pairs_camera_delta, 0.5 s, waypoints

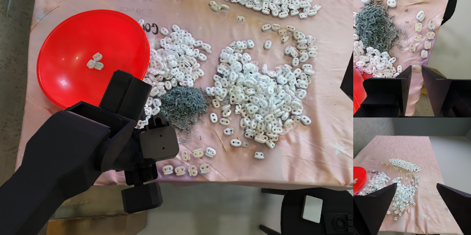R 262 -88 286, 5 -57 82, 100 -2 -7, 86. L -57 80 498, 24 23 94, 22 93 -28, 18. Camera 555, -7 -27 -96

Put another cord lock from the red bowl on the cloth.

R: position x=+0 y=+0 z=+0 rotation rx=+0.0 ry=+0.0 rz=-0.1 | L: position x=+11 y=+30 z=+38 rotation rx=+0.1 ry=+0.4 rz=+1.4 grip=-14
